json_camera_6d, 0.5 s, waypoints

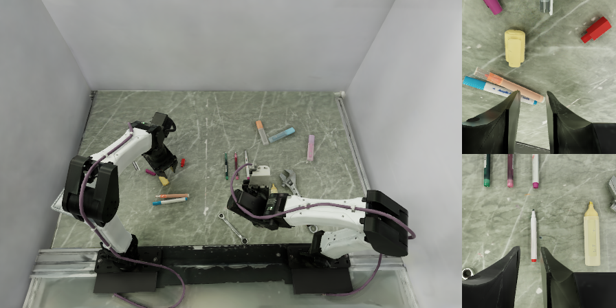R 71 135 939, -6 -38 92, 100 -3 5, 23. L -223 63 994, -7 39 92, 77 -57 30, 28. Camera 968, 3 -52 -85
{"right": {"position": [0.071, 0.135, 0.939], "rotation": [-0.005, -0.925, -0.381, 0.998, -0.027, 0.053], "gripper": 0.023}, "left": {"position": [-0.223, 0.063, 0.994], "rotation": [-0.636, -0.728, 0.256, 0.768, -0.566, 0.298], "gripper": 0.028}}

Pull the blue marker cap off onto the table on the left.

{"right": {"position": [0.071, 0.135, 0.939], "rotation": [-0.005, -0.925, -0.381, 0.998, -0.027, 0.053], "gripper": 0.023}, "left": {"position": [-0.250, 0.116, 0.968], "rotation": [-0.950, -0.300, 0.082, 0.302, -0.827, 0.474], "gripper": 0.023}}
